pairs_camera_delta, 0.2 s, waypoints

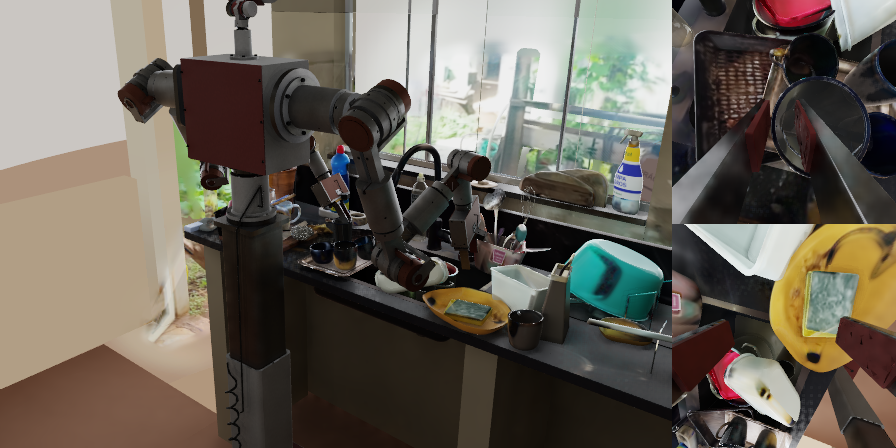R 381 93 1796, 20 88 43, -41 48 -78, 83. L 37 -19 2220, 48 88 4, -44 28 -85, 19. Base. Camera 867, 0 -94 -34

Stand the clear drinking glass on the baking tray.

R: position x=+0 y=+0 z=+0 rotation rx=+0.1 ry=+0.1 rz=-0.1 grip=+1 | L: position x=+0 y=+0 z=+0 grip=+12
